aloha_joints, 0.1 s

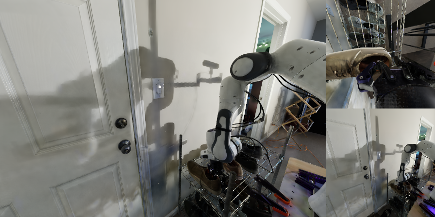R joints -6 52 3 -135 -6 173 -76, 359 -2 -161, -23 4 -97, -95 19 23, 46. Camera 142 553 476, 79 -55 -26, -57 -82 -4
[-0.111, 0.904, 0.061, -2.351, -0.112, 3.024, -1.325, 0.52]

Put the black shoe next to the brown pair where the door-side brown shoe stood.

[-0.120, 0.901, 0.066, -2.357, -0.113, 3.019, -1.330, 0.52]
